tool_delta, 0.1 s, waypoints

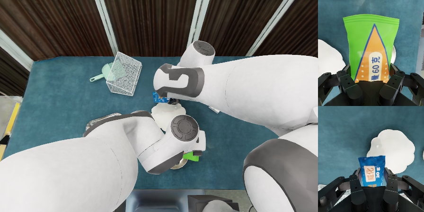R 51 733 364, -25 97 -1, 1 0 -100, 47. L 63 746 135, 1 100 4, -5 4 -100, 76. Camera 843, 0 92 39, 100 0 0

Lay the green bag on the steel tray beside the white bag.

R500500500501500500483 L472494500500500500499
